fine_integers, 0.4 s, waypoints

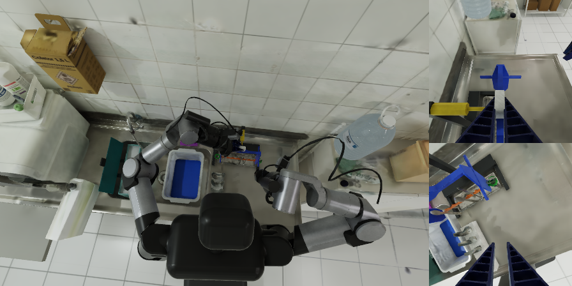R 246 -198 423, 36 1 -93, -51 -84 -20, 19. L 384 -112 432, -7 -85 -53, -100 9 0, 12. Camera 53 12 1326, 37 0 -93, 2 -100 1
24569,-19845,42251,-28593,8531,-5325,1853,38360,-11200,43202,15234,-16599,8468,1204

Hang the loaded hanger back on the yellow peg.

24584,-19829,42242,-28585,8532,-5317,1844,38803,-11320,43204,15204,-16585,8432,0
